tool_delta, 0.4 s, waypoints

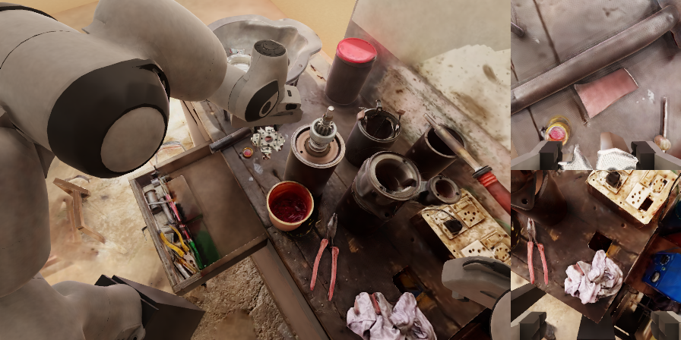R 357 455 13, -1 100 -2, 89 0 -46, 78. L 35 674 510, 0 100 0, 99 0 12, 51. Camera 770, 1 88 48, 100 -1 0

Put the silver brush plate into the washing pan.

L553483364503509500460
